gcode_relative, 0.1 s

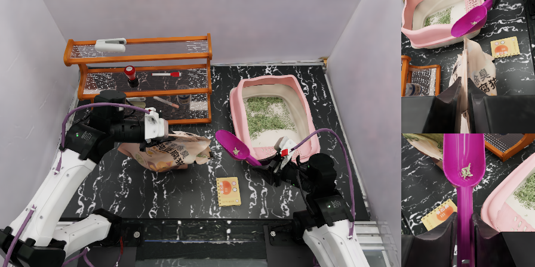R 177 -161 166, 57 79 -24, 80 -59 -3, 20. L 206 93 292, 16 -91 -38, -95 -3 -32, 6. Camera -166 10 934, 51 1 -86, 0 -100 -1

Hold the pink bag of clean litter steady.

T1 G91 G1 X1.5 Y2.5 Z-1.1 A0.9 B-0.8 C-0.6 S0.0
T2 G91 G1 X0.0 Y0.0 Z0.0 A-0.2 B0.2 C0.0 S0.0
